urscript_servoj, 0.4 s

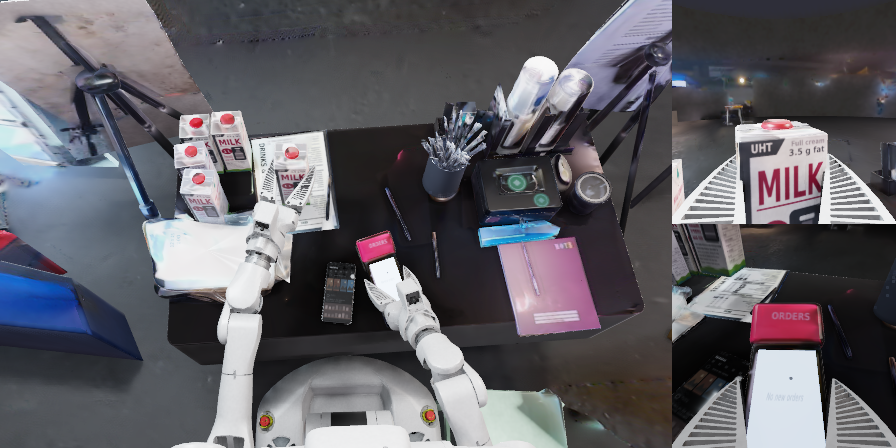R joints -82 -10 -10 -150 1 -64 4, 440 -104 64, 76 25 -61, 31 -95 0, 90. L joints 58 3 4 -115 -2 16 -14, 668 111 236, 95 -31 0, -31 -95 -2, 84. Camera 27 20 1324, 41 0 -91, -3 -100 -1
servoj([-1.4313, -0.1787, -0.1808, -2.6176, 0.0124, -1.1142, 0.0751]) # right
rq_move(63) # right
servoj([1.0166, 0.0601, 0.0673, -2.0033, -0.0292, 0.2777, -0.2381]) # left
rq_move(75) # left

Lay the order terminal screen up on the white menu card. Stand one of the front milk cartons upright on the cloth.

servoj([-1.2620, -0.0973, -0.2818, -2.5053, -0.0211, -1.1769, -0.0045]) # right
rq_move(150) # right
servoj([1.0740, 0.0945, 0.0137, -2.0661, -0.0681, 0.2909, -0.2896]) # left
rq_move(162) # left
